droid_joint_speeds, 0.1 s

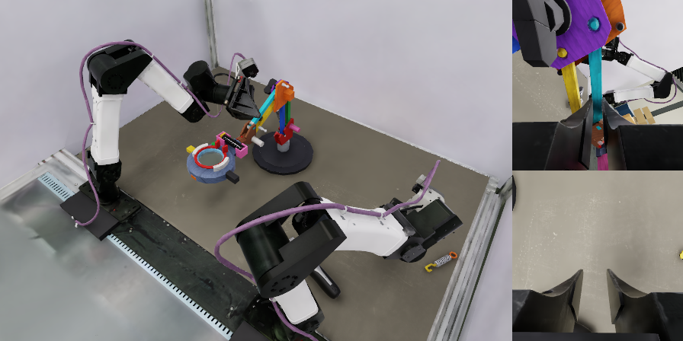R joints -31 73 39 -17 -37 -15, 293 -367 99, 72 27 -64, 9 -95 -31, 33. L joints -16 110 52 77 65 -79, 344 32 228, 14 -98 14, -48 5 88, 11. Camera -230 -399 776, 54 42 -73, 60 -80 -1

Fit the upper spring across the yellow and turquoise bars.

[0.02, 0.37, 0.28, 0.03, 0.41, 0.14, 0.62, 0.00, 0.00, 0.00, 0.00, 0.00, 0.00, 1.00]
